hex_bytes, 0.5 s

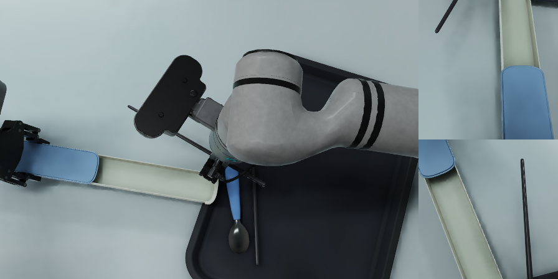R 14 721 160, -10 99 7, 51 -1 86, 5. L -267 762 166, 41 91 -6, -16 1 -99, 50. Camera 826, 0 97 25, 100 0 0

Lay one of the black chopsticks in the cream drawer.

73B7028148567C54F0FFF800800800800800800E10
